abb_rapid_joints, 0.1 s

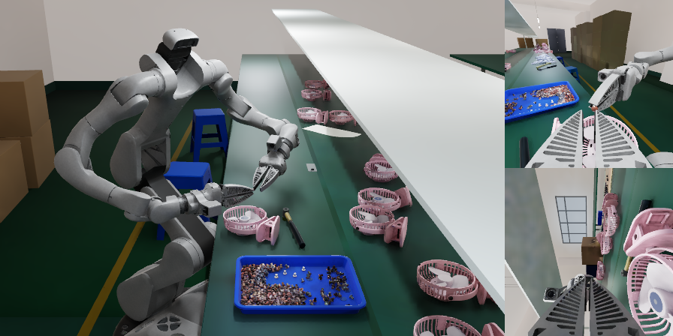R joints -92 -37 5 -118 104 -47 23, 314 -15 166, 47 88 -1, 0 0 -100, 5. L joints 81 50 -7 -126 -30 8 -59, 321 35 169, 16 -93 -32, -99 -17 0, 19. Base. Camera 1233 -1354 847, -53 78 -34, 83 56 0
T_ROB_R: MoveAbsJ [-91.6,-36.8,4.9,-117.8,104.1,-46.6,23.1], vmax, fine, tool0;
T_ROB_R: g_MoveTo 5.0;
T_ROB_L: MoveAbsJ [81.4,50.0,-7.5,-126.0,-29.7,8.2,-58.6], vmax, fine, tool0;
T_ROB_L: g_MoveTo 18.7;
Set_base [0.0,0.0,0.0];

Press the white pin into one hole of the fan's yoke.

T_ROB_R: g_MoveTo 0.4;
T_ROB_L: MoveAbsJ [82.1,49.8,-7.3,-127.1,-29.4,8.6,-57.8], vmax, fine, tool0;
T_ROB_L: g_MoveTo 20.7;
Set_base [-0.1,0.2,0.0];
